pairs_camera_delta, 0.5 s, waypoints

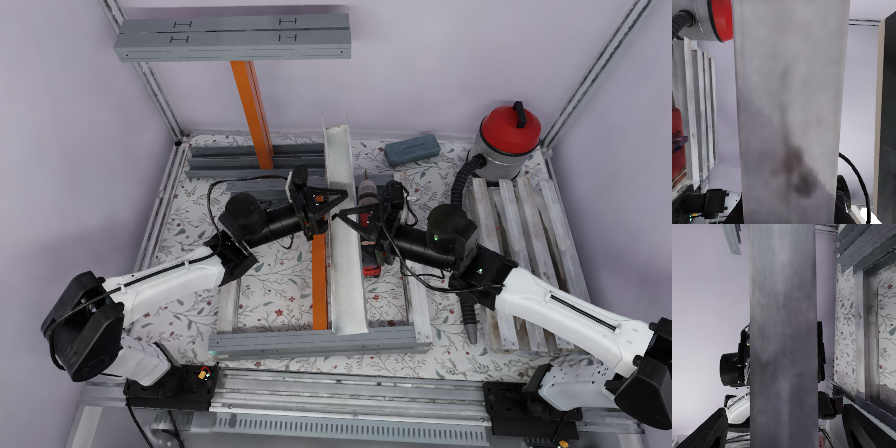R 24 5 709, -91 -26 34, 19 46 87, 82. L 12 -44 739, 94 -33 5, -12 -49 -86, 33. Camera 955, -1 -49 -87

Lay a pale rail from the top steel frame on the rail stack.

R: position x=+0 y=+0 z=+0 grip=-11 | L: position x=+8 y=+10 z=-8 rotation rx=+0.2 ry=+1.1 rz=+1.1 grip=-23
